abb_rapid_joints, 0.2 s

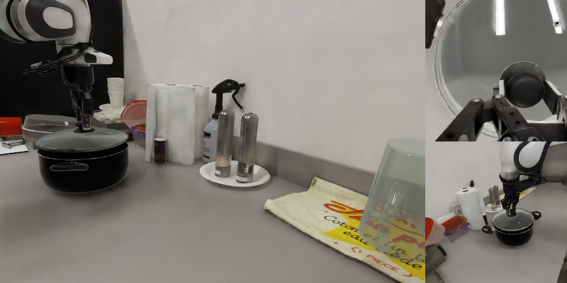R joints 13 13 4 -128 -4 143 27, 532 164 165, 3 1 -100, 10 100 1, 45. Camera 264 -620 329, 68 68 -25, 72 -70 5
MoveAbsJ [13.4,13.4,3.6,-127.9,-3.9,143.4,27.0], vmax, fine, tool0;
g_MoveTo 44.5;

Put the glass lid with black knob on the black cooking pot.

MoveAbsJ [13.4,14.1,3.3,-129.8,-4.6,147.6,27.4], vmax, fine, tool0;
g_MoveTo 4.7;
